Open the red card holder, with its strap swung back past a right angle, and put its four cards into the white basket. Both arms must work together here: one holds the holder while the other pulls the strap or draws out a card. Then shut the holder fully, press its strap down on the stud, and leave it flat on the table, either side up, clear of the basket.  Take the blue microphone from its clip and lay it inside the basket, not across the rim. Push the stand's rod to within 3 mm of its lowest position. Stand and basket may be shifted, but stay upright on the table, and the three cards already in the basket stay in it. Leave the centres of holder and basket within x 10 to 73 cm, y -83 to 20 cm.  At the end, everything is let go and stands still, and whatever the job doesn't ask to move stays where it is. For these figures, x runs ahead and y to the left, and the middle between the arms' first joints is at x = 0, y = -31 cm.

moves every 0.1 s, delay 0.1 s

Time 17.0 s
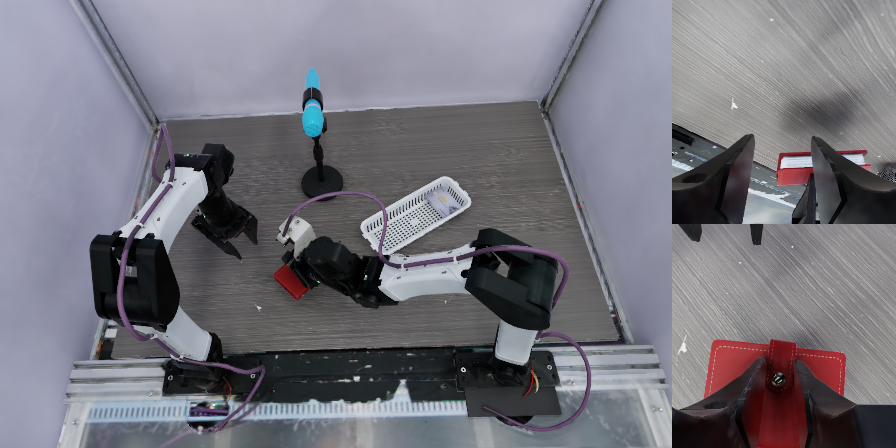C559 R462717354429543555559496580020 L437713364500600499565500576044

R470519491500497504490
R474516494500498505490
R476513496500499505490
R477516496500499505490
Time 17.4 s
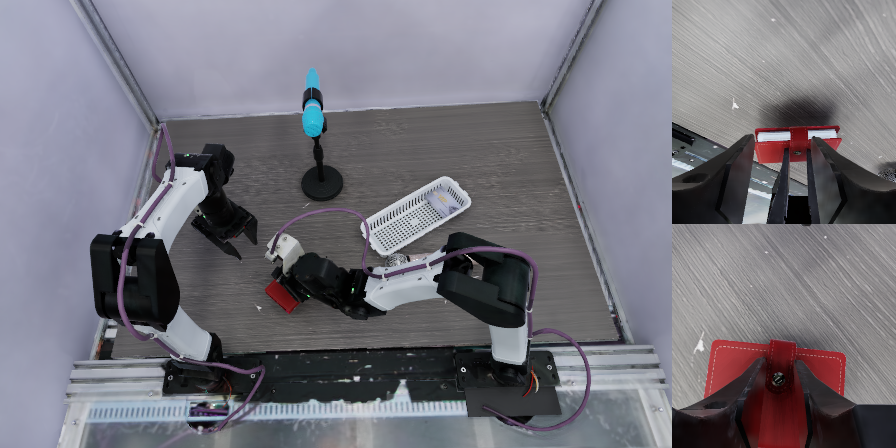C559 R457723351427543553558496582020 L437713364500600499565501576044

R481515496499499504490
R484515497499499503490
R486513499499499504490
R487514500499499504490
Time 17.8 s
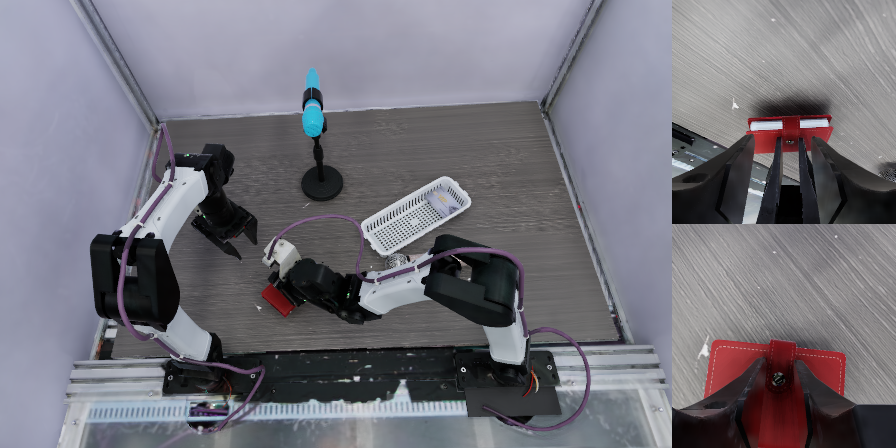C559 R456725351427542553557496582020 L437713364500600499565501576044

R488517499499499503490
R490520499
R491518498
R492518498
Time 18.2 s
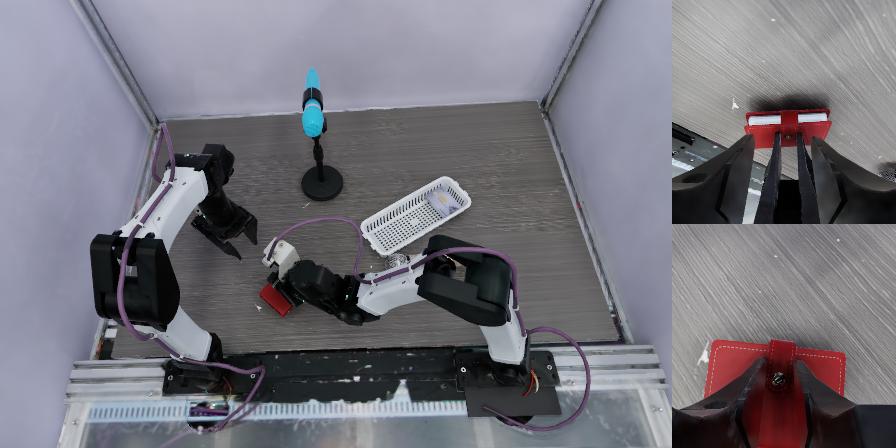C559 R454727351426540554557497582020 L437713364500600499565501576044

R493520498
R494520498
R494520497
R495519497
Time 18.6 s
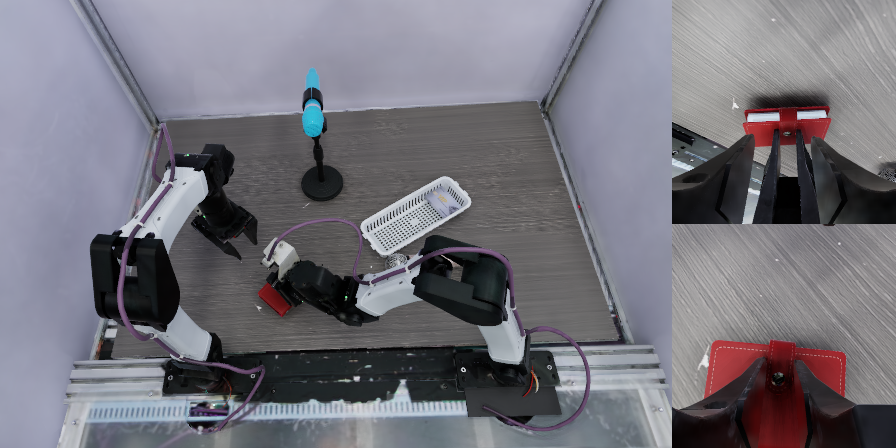C559 R454727351425539554558497582020 L437713363500600499565501576044

R496519497
R496519497
R496519497
R497518497497499499490
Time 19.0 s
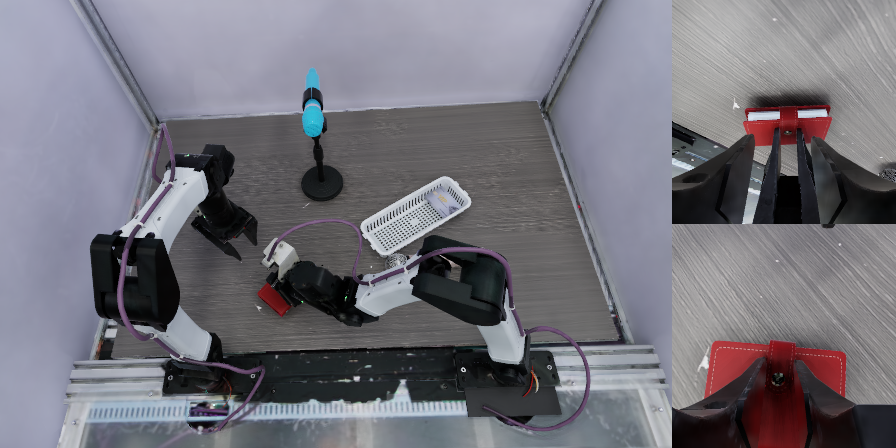C559 R453728351425538554558498582020 L437714363500600499565501576044

R498514497498499498490
R499509498
R500507497498499498490
R501507498498499498490
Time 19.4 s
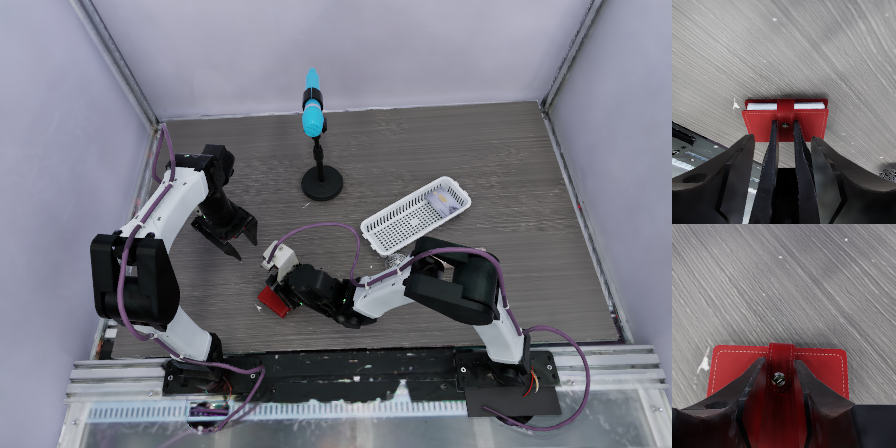C559 R452730351425538554558498582019 L437714363500600499565501576044

R501507498498499498490
R502507498498499497490
R502505498498501498490
R503503498499503497490
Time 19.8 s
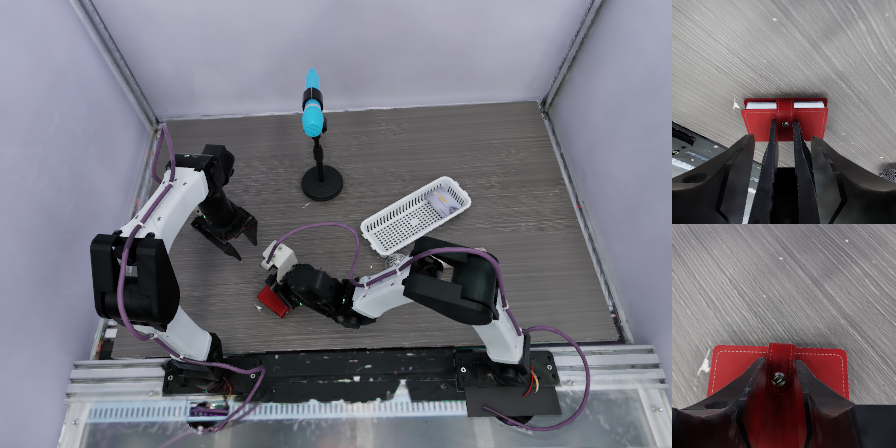C559 R452730351425538554558499582019 L437714363500600499565501576044

R505502498499505497490
R506500499499507497490
R506500498499506498490
R506500498499506498490
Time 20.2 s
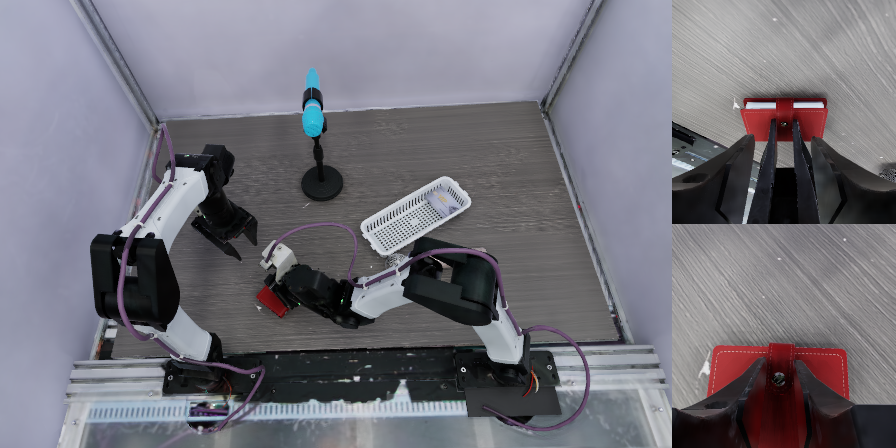C559 R452730351427539556560499580019 L437714363500600499565501576044

R506500499499504498490
R506500499500503498490
R506500500500502497509
R506500500500502497500
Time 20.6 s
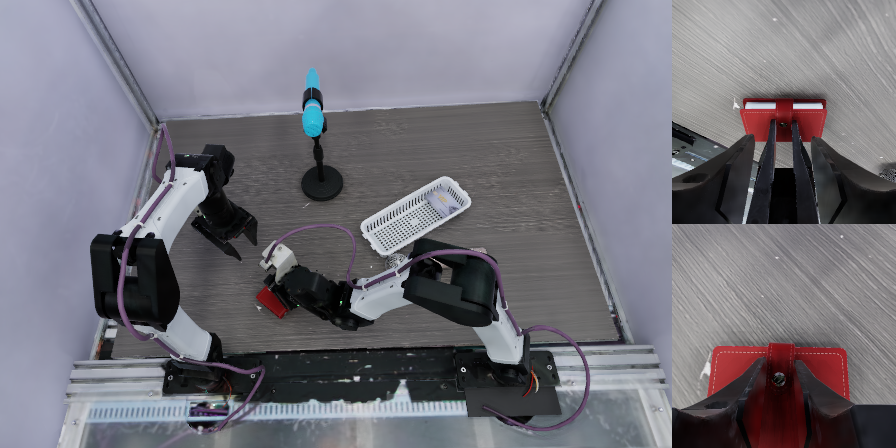C559 R452730351428539557562500579019 L437714363500600499565501576044

R505499500500502497514
R505498500500501497511
R505492500501501498514
R506487503501501498506
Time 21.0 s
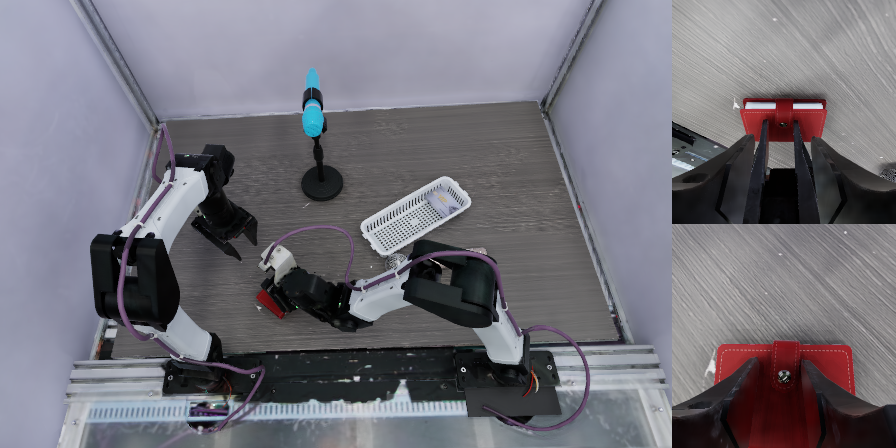C559 R452730350428540557562500578031 L437714363500600499565501576044

R507481502500502499500
R506475503498503500500
R507472501492509505496
R507469501486514511500
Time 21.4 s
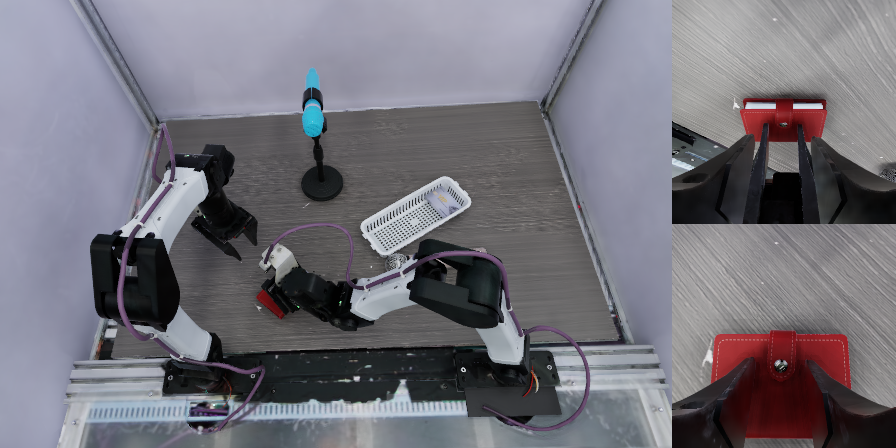C559 R455730349432546557564500577036 L437714363500600499565501576044

R508468499480520517491
R508467498475523521494
R508468497473526523491
R509471496471527523495
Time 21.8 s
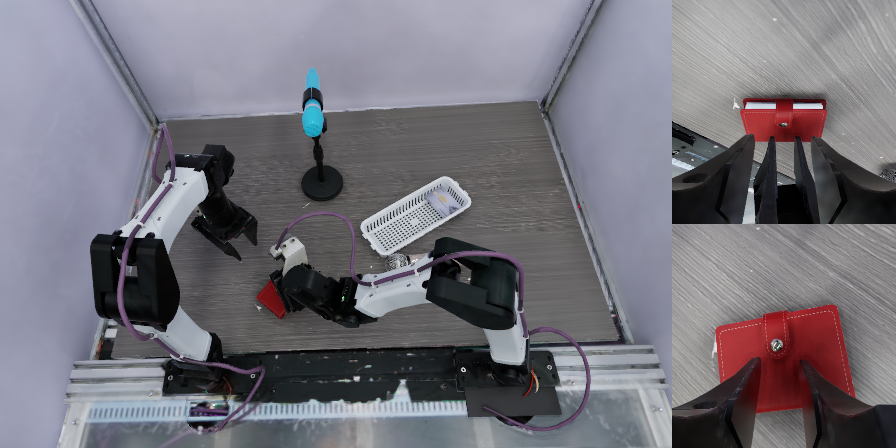C559 R458727346438553558576523561026 L437714363500600499565501576044

R510473495470528523491 L501500498
R510475496469529523494 L503501497
R511475495469529523491 L509503492
R510476495469529522495 L515504488501501500500
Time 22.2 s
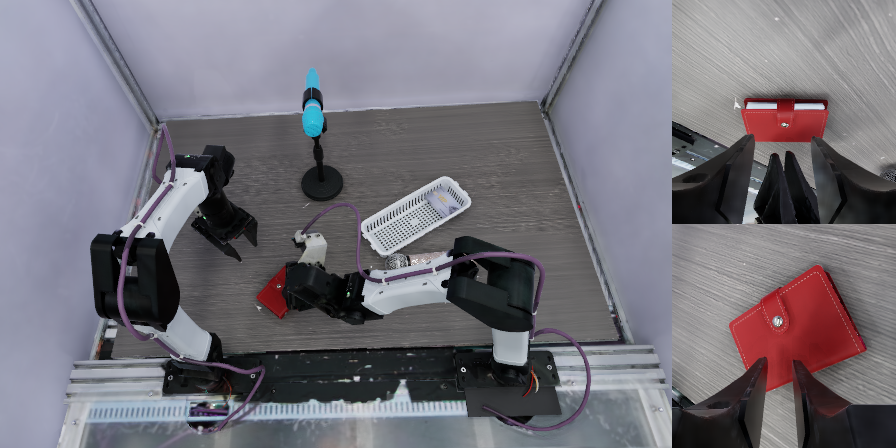C559 R462724343445561557583549528016 L437714362500600497564502577044

R511477495469528522493 L521504484
R511478494468528522500 L524502484503502499500
R511480494468527522495 L524501485504501499500
R513482495467527522500 L524502486504500499500
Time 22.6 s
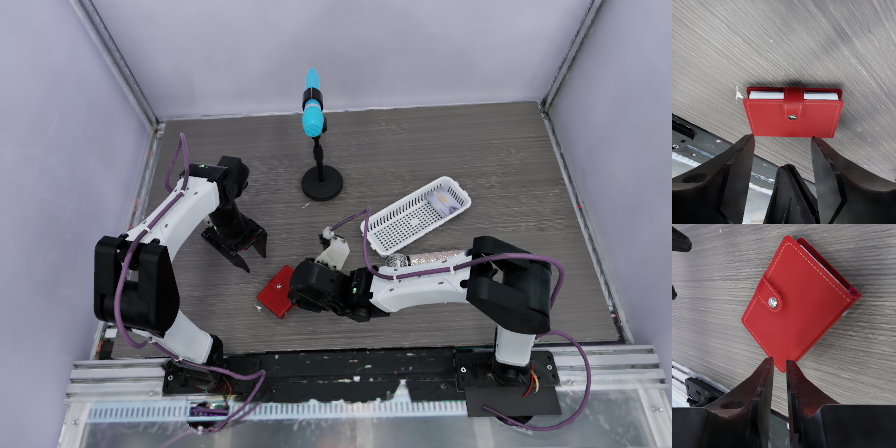C559 R464721340449568553576565489007 L443717356499600495567504574044

R510488498472523519493 L521506487504499499500
R507494500476519516500 L519509490504499499500
R499501505485512511500 L515511494504498499500
R493505509491507508500 L513512497504498498500
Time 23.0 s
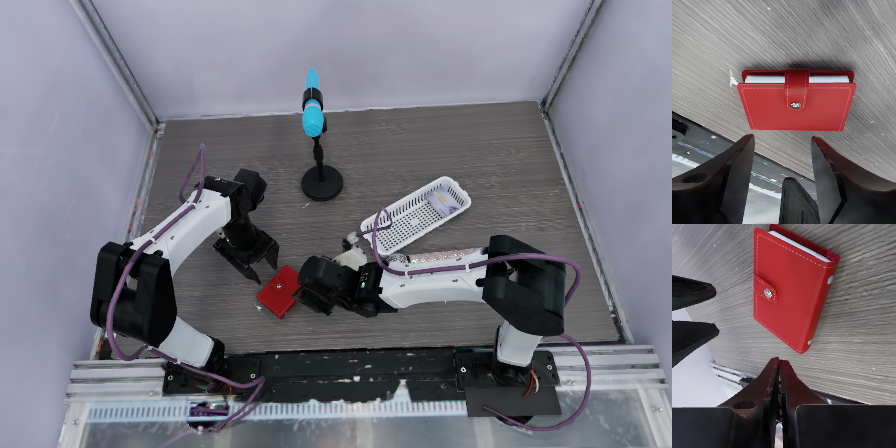C559 R466719339450573546561567458000 L448721350499600495568505574044

R490509512496503505500 L509507501504498498500
R488512514498501504500 L507502504504499498500
R487504512500500505500 L506497506504500498500
R487493511501500507500 L505496505504500498500
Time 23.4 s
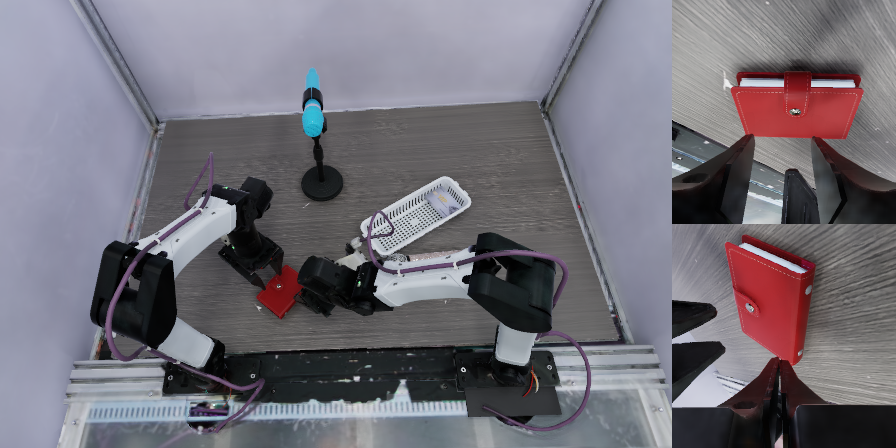C559 R466726340454577544561563452000 L449724350499600496566504575044

R487486509502499508500 L505496503503501499500
R488485509503499508500 L504496503503501499500
R488485509503499507500 L504496502
R489486509503499507500 L502496502
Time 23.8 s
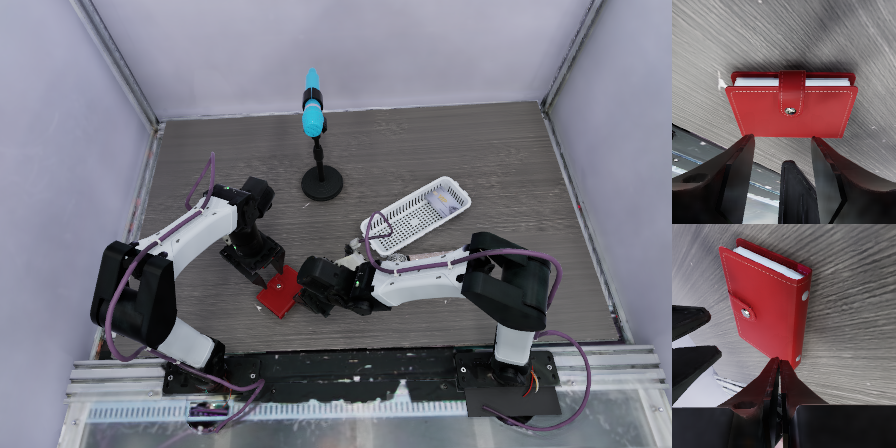C559 R465726341452576544560565452000 L450723350499600497567503574044

R491488508502500506500 L501497502
R493490505502499504500 L500498501
R495493502502499502500
R497496500
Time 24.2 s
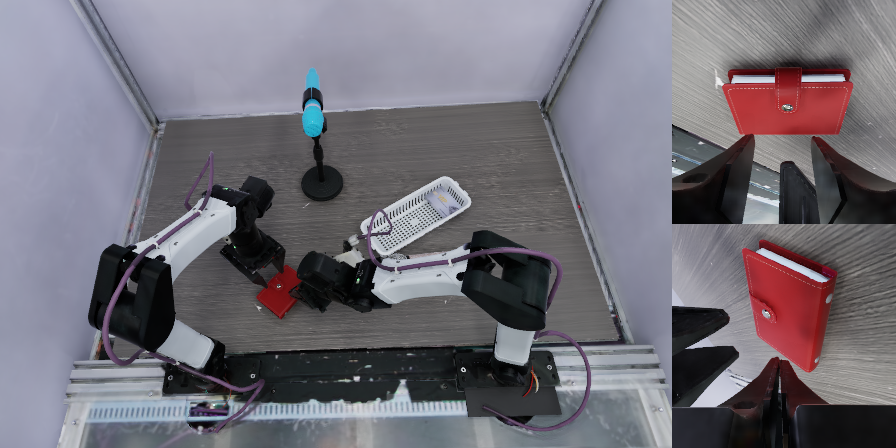C559 R463723343449573545556568453000 L451723350500600498567501574044

hold
hold
R501501499
R501501499
